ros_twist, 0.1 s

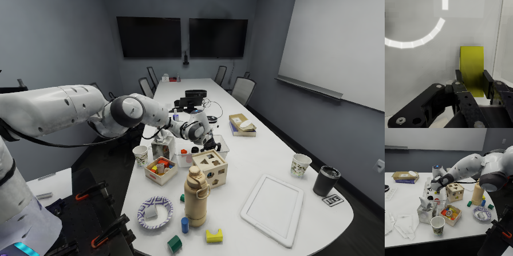R 815 3 24, 27 -21 -94, 74 -57 34, 29. Camera 158 -478 657, 61 64 -46, 72 -69 0

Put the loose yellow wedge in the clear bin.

twist: {linear: {x: 0.001, y: 0.004, z: 0.004}, angular: {x: 0.00, y: 0.00, z: 0.00}}
gripper: {position: 0.000}
